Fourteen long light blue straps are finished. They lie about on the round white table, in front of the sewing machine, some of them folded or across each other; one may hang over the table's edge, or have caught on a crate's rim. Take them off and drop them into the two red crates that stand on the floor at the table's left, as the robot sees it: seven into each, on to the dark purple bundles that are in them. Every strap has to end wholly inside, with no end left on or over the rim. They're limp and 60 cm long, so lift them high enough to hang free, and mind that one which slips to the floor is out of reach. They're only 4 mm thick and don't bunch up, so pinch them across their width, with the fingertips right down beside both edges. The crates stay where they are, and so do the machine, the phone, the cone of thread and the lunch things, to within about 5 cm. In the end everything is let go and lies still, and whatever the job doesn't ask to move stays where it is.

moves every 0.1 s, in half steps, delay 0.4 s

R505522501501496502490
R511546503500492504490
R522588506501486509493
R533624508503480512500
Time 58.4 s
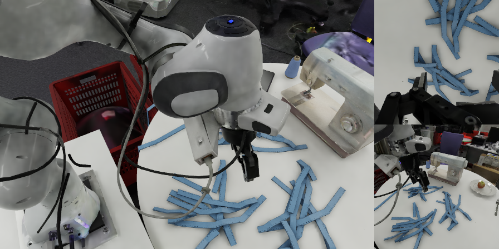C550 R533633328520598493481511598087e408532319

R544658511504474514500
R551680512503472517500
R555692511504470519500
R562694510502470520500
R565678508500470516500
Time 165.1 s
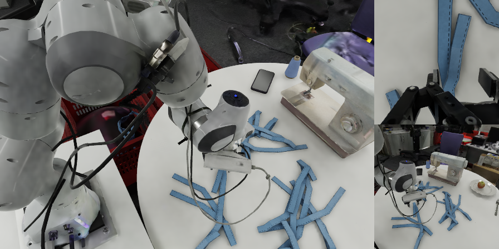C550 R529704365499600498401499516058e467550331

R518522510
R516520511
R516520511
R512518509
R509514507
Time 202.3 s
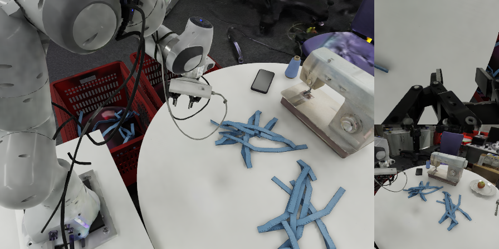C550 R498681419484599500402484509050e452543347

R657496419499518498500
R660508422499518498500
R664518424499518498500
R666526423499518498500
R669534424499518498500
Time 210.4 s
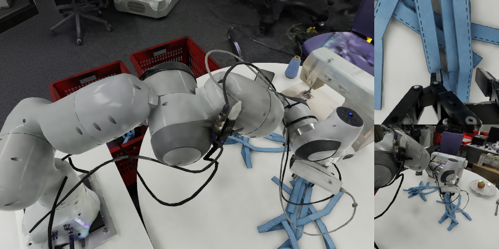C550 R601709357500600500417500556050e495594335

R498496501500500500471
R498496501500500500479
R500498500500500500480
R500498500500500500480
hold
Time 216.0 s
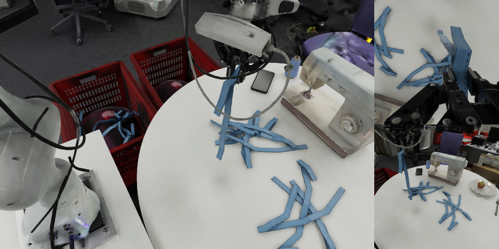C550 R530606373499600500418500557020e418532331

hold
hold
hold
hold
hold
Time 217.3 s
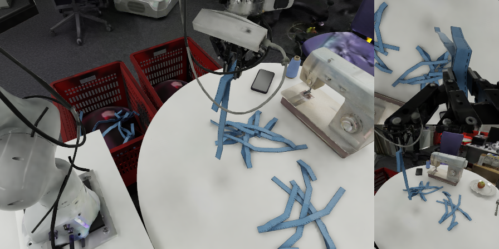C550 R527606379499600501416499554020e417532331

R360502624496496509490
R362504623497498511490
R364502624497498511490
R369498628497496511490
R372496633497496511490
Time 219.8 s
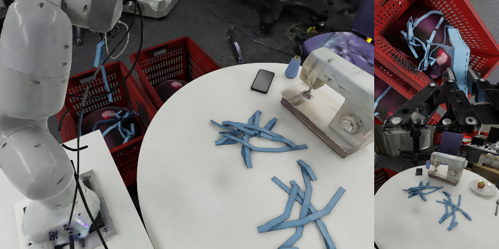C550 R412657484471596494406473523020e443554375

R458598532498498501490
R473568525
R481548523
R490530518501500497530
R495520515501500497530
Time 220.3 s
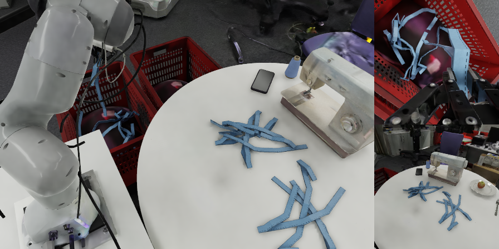C550 R399685488466594492407468519020e444569388

R499514510500500496530
R500510507500500496529
R500510504500500496520
R499510503500500496511
R499512503
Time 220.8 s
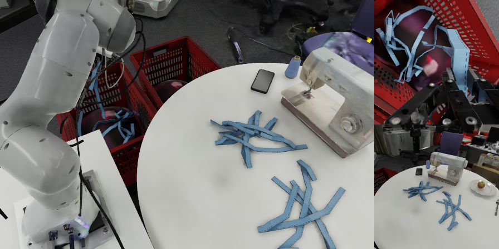C550 R395692490465593491407467518026e443576393

R498510501
R498508501
hold
hold
hold
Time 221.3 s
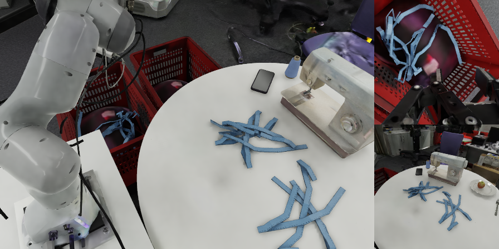C550 R395693491466594491407468517050e443576393

hold
hold
hold
hold
R517496481500504500506
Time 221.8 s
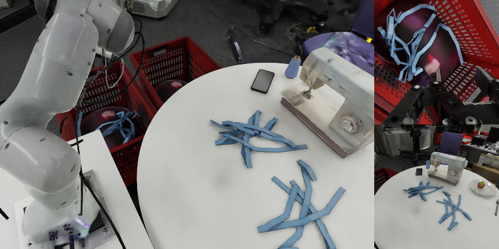C550 R395694491467594491407469518050e442577394

R533494465499506498506
R565490429498510497505
R592482397497514495500
R618474365498520492500
R631466339497522490500
R633460324497524490500
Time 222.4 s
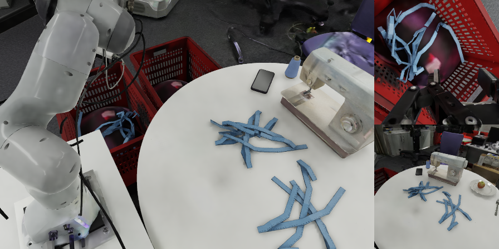C550 R397694490467594492407469520056e443575392

R632460315495524491500
R629460313497522490500
R625462315497520490500
R623462318497520490500
R622464321498520489500
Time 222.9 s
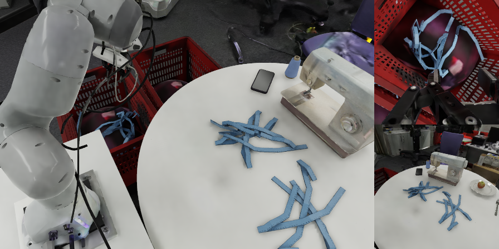C550 R420693472470595495410473533056e450563379

R621466324498520489500
R620468325498520489500
R619468328498522489500
R621470331498522489500
R622470333498522489500
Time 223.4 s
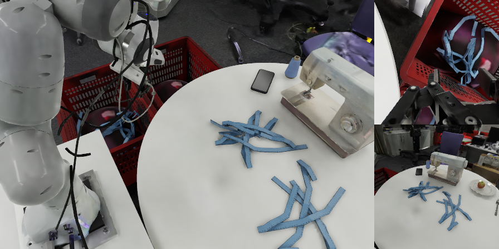C550 R447689444474596498415478548056e449547360

R621472336498520489500
R620472337498520489500
R616474339497520490500
R614476342498520492500
R612480343498520492500
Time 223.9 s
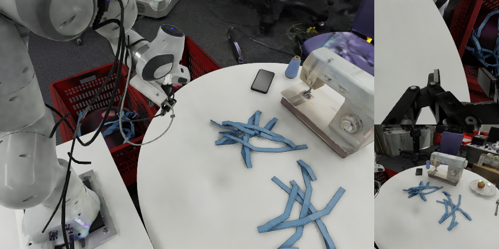C550 R473685416479598500423483561056e442539346

R613484345496520493500
R613488345496518493500
R616492350496518493500
R621496354497518495500
R624506360497518495500
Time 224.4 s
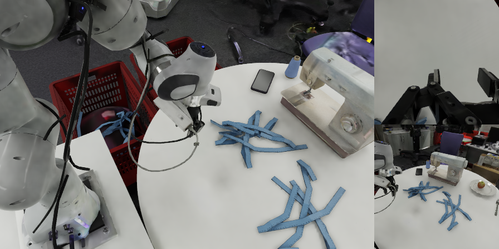C550 R499682389486599502433489574056e439536338

R626518363498518497500
R627532365501518497500
R628540367501518497500
R631550367501518497500
R632556369501518497500
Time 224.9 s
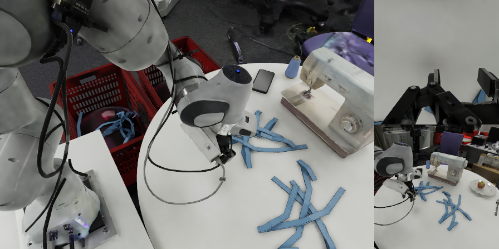C550 R523679360493600501445496584056e444537332

R624562383501516497500
R614564394501514497500
R593562417501510497500
R577556434501508497500
R553544457
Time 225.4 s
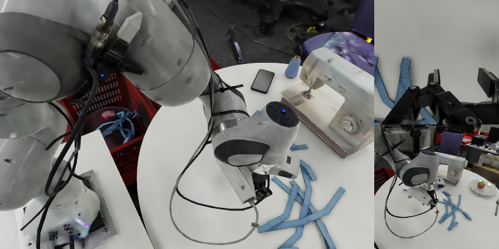C550 R547684333498600500459499591056e459544325

R536532470
R520520483
R508512490
R501508495
R497506495
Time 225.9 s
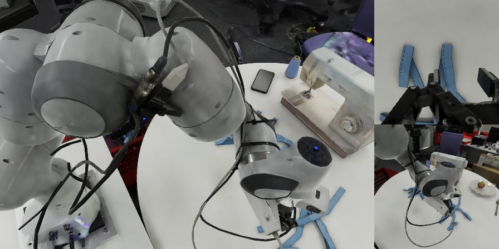C550 R563693319500600499468501595056e471553320

R495506496
R494508494
R495506496
R496506498
hold
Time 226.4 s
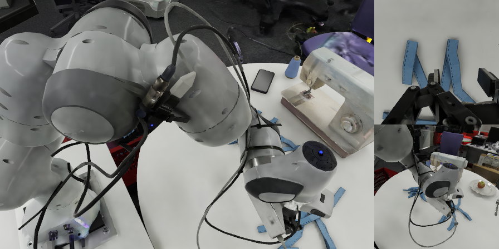C550 R565694318501600499468501595056e473555320

hold
R499498503
hold
hold
hold
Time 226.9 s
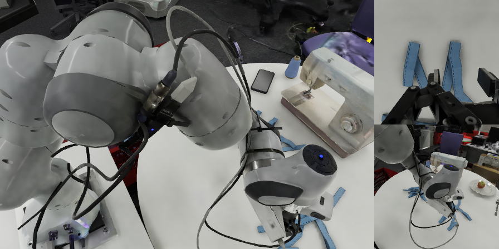C550 R565695316500600500466500594056e474556319

hold
R498514501500504500500
R501528502500508500500
R501552502500510500500
R504572502500512500500
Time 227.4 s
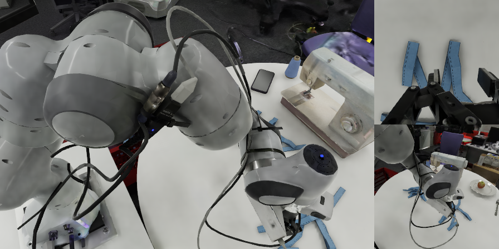C550 R565695317500600500466500594056e474556319

R505574501499510498500
R507568500498508497500
R509552499497508495500
R511536498497506495500
R511522498497506495500
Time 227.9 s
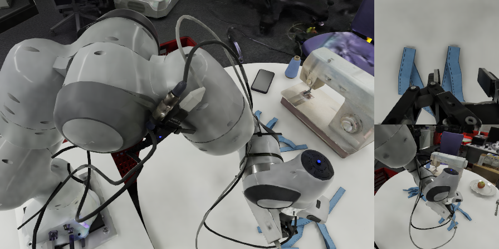C550 R563701317498600501468499595056e476558318

R511512498497506495500
R509506499497506495500
R509504499497504495500
R509504499497504495500
R509504499497504495500
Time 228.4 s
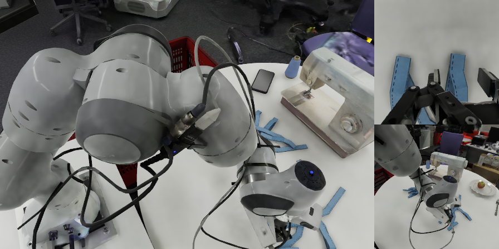C550 R563710317498600501469498595056e480563318

R507504500497504495500
R504504500496504498500
hold
hold
hold
hold
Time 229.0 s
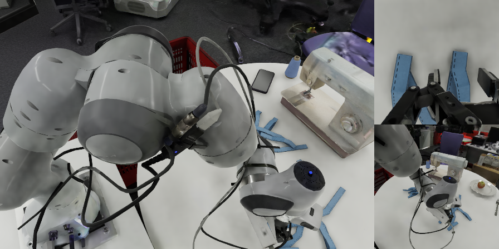C550 R564710317499600501470499595056e481564318

hold
hold
hold
hold
R498500501502500499460
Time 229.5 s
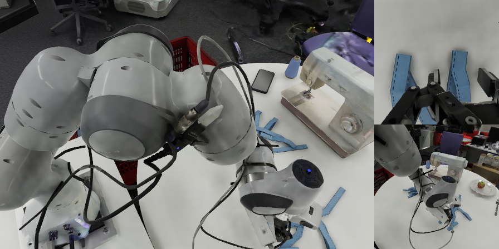C550 R564711317500600500471500596056e481564319

R498500501502500499460
R498500501502500499460
R498500501501500502460
R497500502501500502465
R497500502501500502474
R497500502501500502478
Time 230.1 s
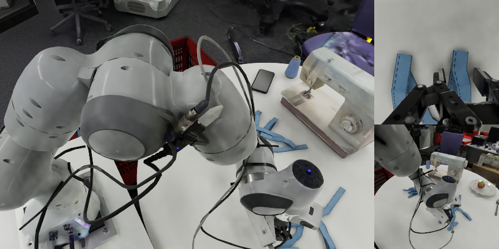C550 R564710317500600500471500596039e481564319

R497500502501500502478
R497500502501500502478
hold
hold
hold
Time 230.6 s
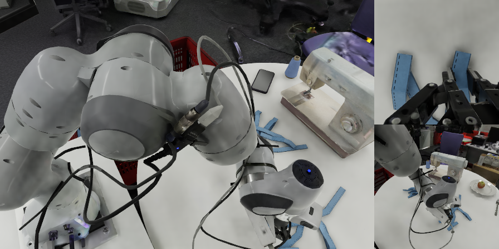C550 R564710317500600500471500596021e481564319

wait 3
R498488501
R498478501
R498452501
R502428499
R506390499
R505362501
R505332509
R504312514
R500302519
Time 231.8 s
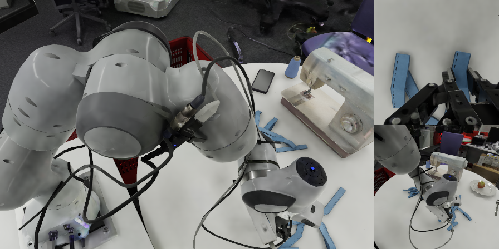C550 R564707318498600500472499596021e479562319

R499298522
R491304536
R484312547
R463330568
R448344584
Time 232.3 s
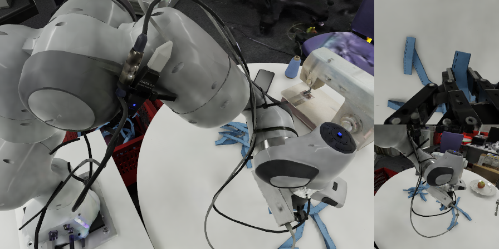C550 R566677320498600501472499596021e467549322

R426366599497502495490
R409384609499504494490
R391406615499504494490
R381420617497504495490
R385434605497506495490
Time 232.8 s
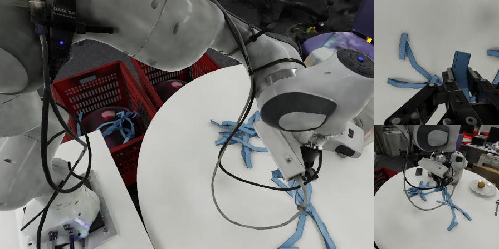C550 R561645332497600501469498595021e449539326

R394444595499506494490
R413456572499506494490
R430464555499506494490
R453474535499506494490
R471480522500506493490
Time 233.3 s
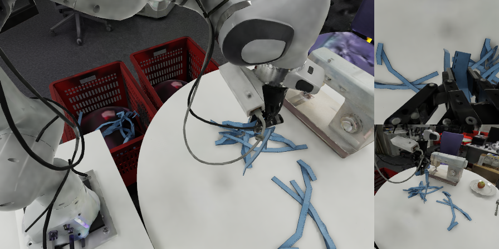C550 R542629357497600500469499595021e431533330

R487486510501504495490
R497488502501504495490
R502488499501504495490
R503488498501504495490
R503488498501504495490
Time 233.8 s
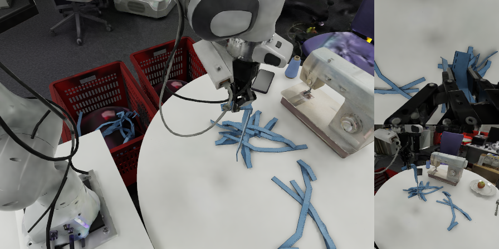C550 R530625367497600500469500595021e420532331

R503488498501504495490
R503488498501504495490
R503492501
R503496501
R504502502
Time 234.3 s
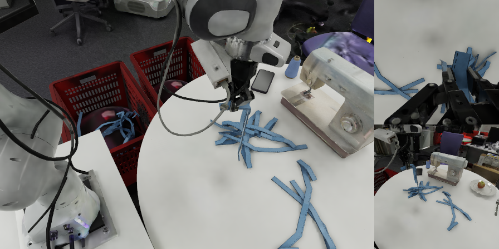C550 R529625367498600500470499595021e419532331

R504504502
R504504502
R503502501
hold
hold
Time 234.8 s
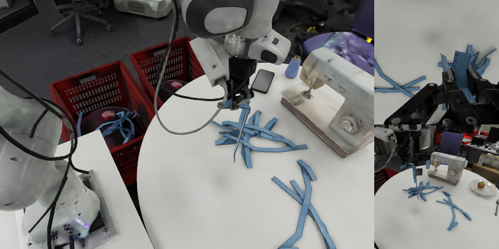C550 R529623367500600500471500596021e418532331

hold
hold
hold
hold
hold
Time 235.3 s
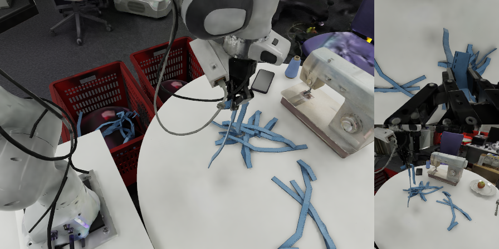C550 R529623367500600501471499596021e418532331

hold
hold
hold
hold
hold
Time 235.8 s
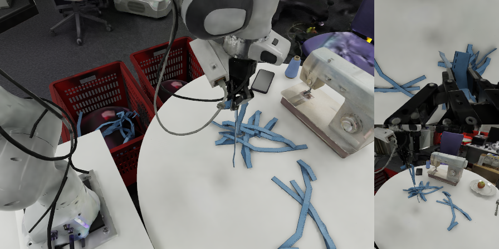C550 R529623367500600501471499596021e418532331

hold
hold
hold
hold
hold
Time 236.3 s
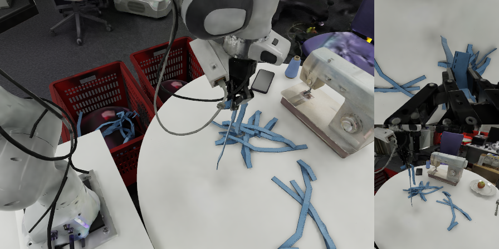C550 R529623367500600501471499596021e418532331

hold
hold
hold
hold
hold
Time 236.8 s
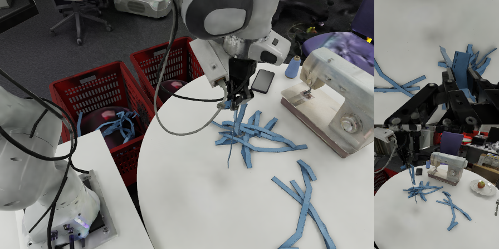C550 R529623367500600501471499596021e418532331

hold
hold
hold
hold
hold
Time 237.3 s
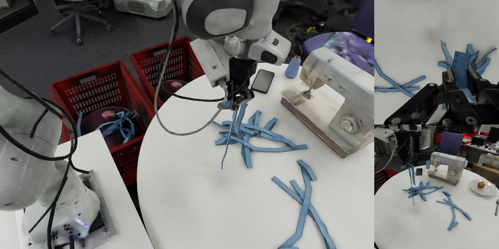C550 R530623367500600501471499596021e418532331

hold
hold
hold
hold
hold
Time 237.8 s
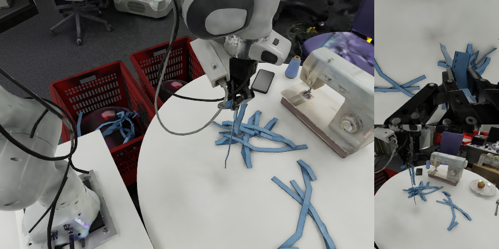C550 R530623367500600501471499596021e418532331

R485500518
R472500535499496503490
R443500569499494505490
R419500594500494507490
R395498618498494508490
R381496628498494508490
R371494632498494508490
R370494630498494508490
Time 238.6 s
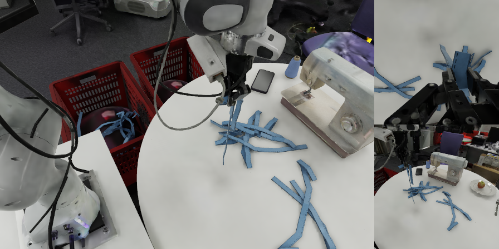C550 R527624373498600501468499595021e417532331

R371494627498496508490
R374494625498496508490
R378494628498496508490
R382494630497494511490
R384496634497494511490
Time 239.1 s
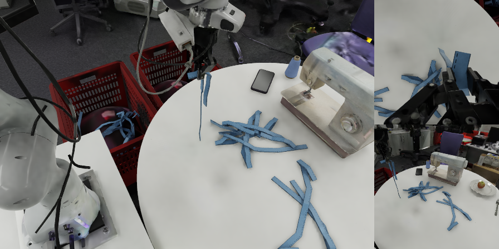C550 R506624400493600500462497592021e414532334

R386498637498494513490
R387502639497494515490
R386504641497494515490
R385512640497494515490
R386520637496494514490
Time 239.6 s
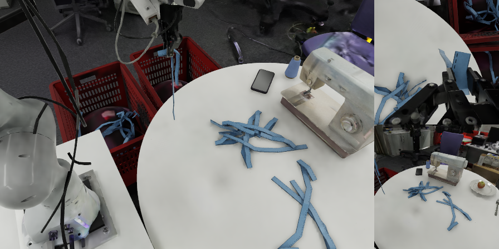C550 R482623426489599499456496590021e414532337

R386534630495494512490
R385546628495492512490
R384564622495492512490
R381578617497492511490
R379596606497494511490
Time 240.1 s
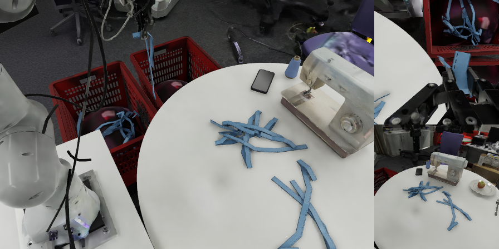C550 R459625452482598499451492587021e425535345

R379606597499494510490
R381618582499494510490
R383626569498492508490
R390636553498492508490
R394642544500492507490
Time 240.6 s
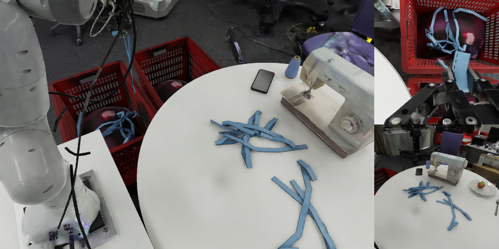C550 R435637472475597496445490583021e438542359

R397648538500494507490
R398648532499494505490
R408638529500494504490
R414626527500494504490
R434600525
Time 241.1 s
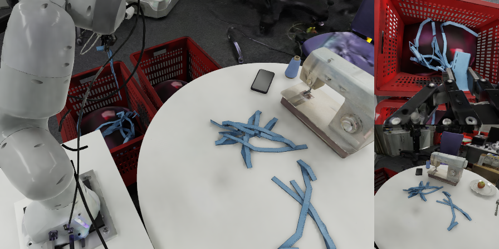C550 R411662482468594493441486579021e444555375

R447580524500496500490
R466554520
R476536519
R489520516502500496530
R494512513502500496530
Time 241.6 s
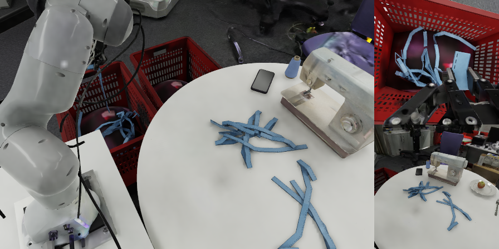C550 R394687485463592490438483576021e443569389

R499506510502500496530
R500504507502500496522
R500502504501500495514
R500502504501500495505
R500502504
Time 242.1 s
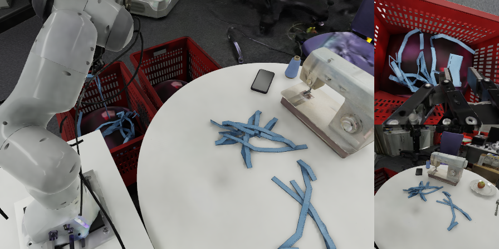C550 R389693487462592490437482575033e442575393

hold
hold
hold
hold
hold
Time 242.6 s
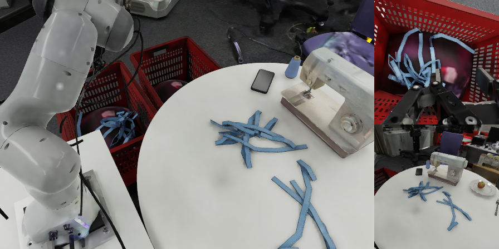C550 R389693487462592490437482575051e442575393

hold
hold
hold
hold
hold
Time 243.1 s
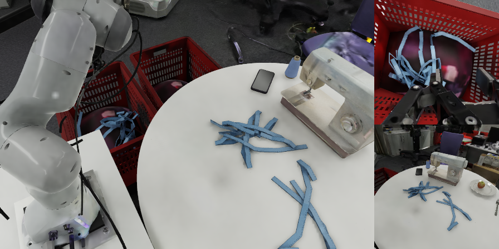C550 R389694488464593490437483575051e441575393

R522496490500504500505
R542492480499508498505
R582488461498514497500
R614480442497520495500
R645472424496524493500
R661468410496528493500
R664464401496530493500
R662464397496530493500
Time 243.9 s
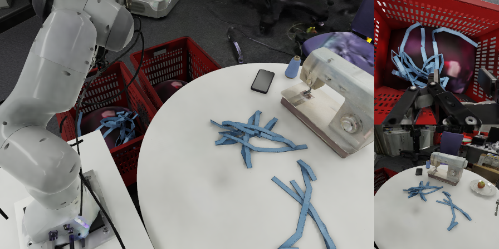C550 R396694487465593492440484578056e443573391

R659464395496528493500
R655466397496528493500
R654468400496528493500
R651468402498526492500
R650468404499526494500
